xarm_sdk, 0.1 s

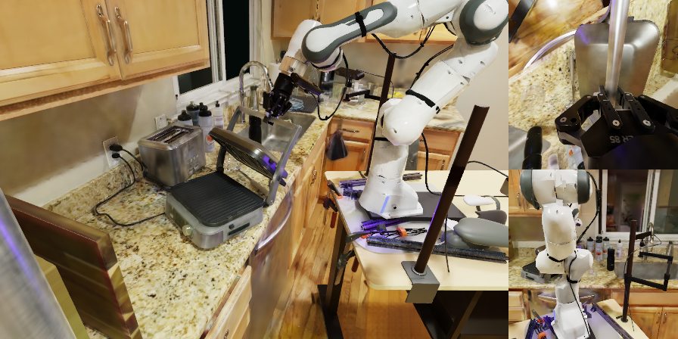R 422 -71 316, 40 19 -89, 68 59 44, 21. Camera 455 896 639, 2 -88 -48, -100 -2 0
arm.set_servo_cartesian([421.8, -71.0, 315.7, 154.0, 6.0, 127.9])
arm.set_gripper_position(216)

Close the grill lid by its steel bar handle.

arm.set_servo_cartesian([492.2, -4.9, 339.9, 160.0, 4.9, 129.9])
arm.set_gripper_position(0)
